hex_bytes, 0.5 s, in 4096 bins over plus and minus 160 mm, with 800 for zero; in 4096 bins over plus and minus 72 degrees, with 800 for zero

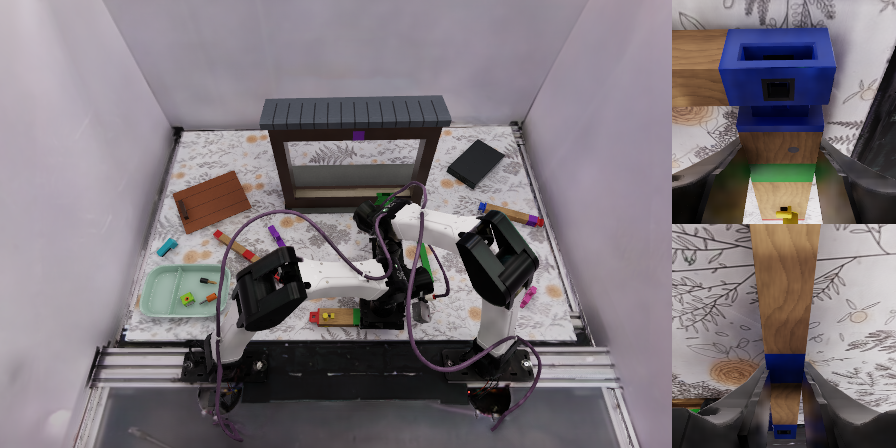R 107 926 386, 2 100 0, 100 -2 -1, 20. L 51 933 291, 0 100 0, -1 0 -100, 40. Camera 949, -2 86 51, 100 2 0

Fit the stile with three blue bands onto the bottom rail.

7FB7D58007EE7FD7FFFFF7FB8017FF8047FF7FFFFF
